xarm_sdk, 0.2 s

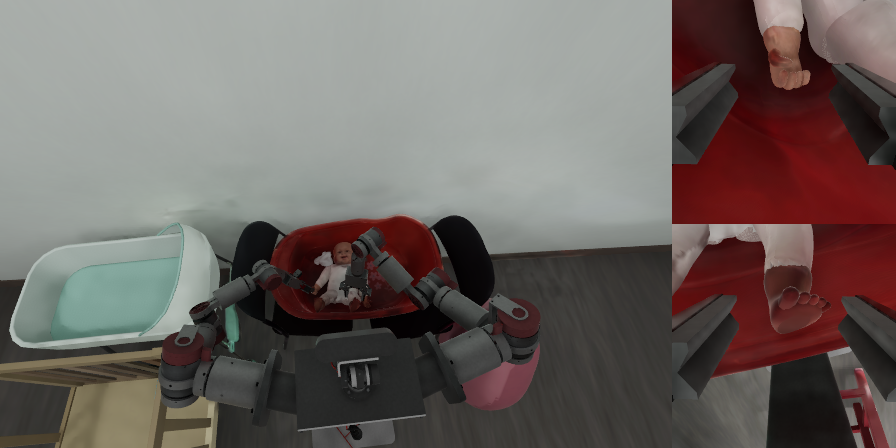R 312 -59 246, -15 4 -99, -33 -94 2, 57. L 416 146 139, 6 -42 -91, -68 -68 27, 53. Camera -114 37 1628, 49 -3 -87, -10 -99 -2
right.set_servo_cartesian([312.4, -58.8, 245.8, 179.0, 9.0, -19.2])
right.set_gripper_position(590)
left.set_servo_cartesian([415.6, 145.7, 138.7, 163.3, -19.0, -39.5])
left.set_gripper_position(540)

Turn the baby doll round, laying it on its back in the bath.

right.set_servo_cartesian([312.0, -61.9, 244.1, 179.1, 9.0, -19.4])
right.set_gripper_position(596)
left.set_servo_cartesian([416.1, 143.0, 140.3, 163.1, -19.1, -39.0])
left.set_gripper_position(546)
